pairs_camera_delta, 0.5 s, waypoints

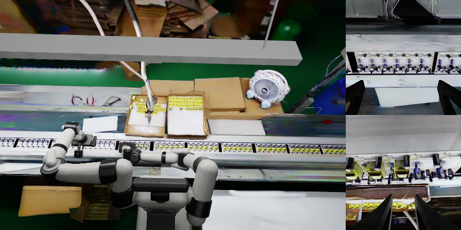R -286 196 1334, -1 -13 99, -100 -6 -2, 28. L -521 182 1223, -3 48 88, -100 -3 -2, 89. Camera 1288, 2 -48 -88

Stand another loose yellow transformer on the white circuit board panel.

R: position x=+185 y=-88 z=+5 rotation rx=-4.8 ry=+1.7 rz=+1.5 grip=+1 | L: position x=+0 y=+0 z=+0 rotation rx=-0.1 ry=+0.1 rz=+0.0
